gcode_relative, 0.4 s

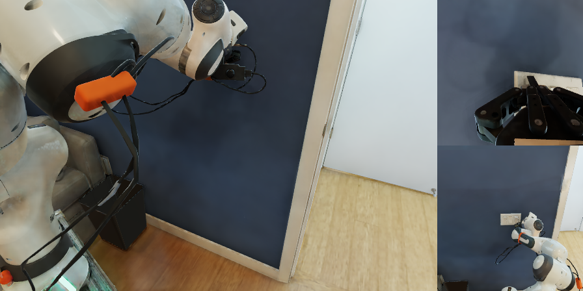R 684 89 365, 65 50 -58, -61 79 0, 0. Camera 21 -540 636, 59 58 -55, 70 -72 -1

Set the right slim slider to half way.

G91 G1 X0.5 Y0.0 Z1.6 A0.0 B0.0 C0.0 S0.4
